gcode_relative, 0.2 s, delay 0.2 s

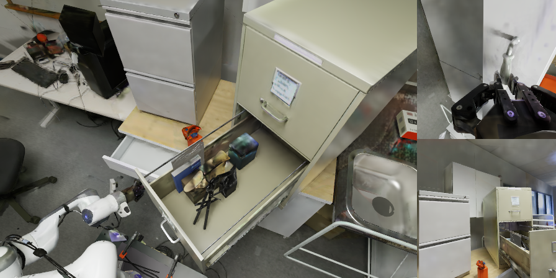R 448 189 -87, 83 -23 -51, 53 5 84, 12. Camera 98 -350 1105, 52 25 -81, 43 -90 -1

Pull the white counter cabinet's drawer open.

G91 G1 X-11.9 Y-0.2 Z0.0 A0.0 B0.0 C0.0 S0.0
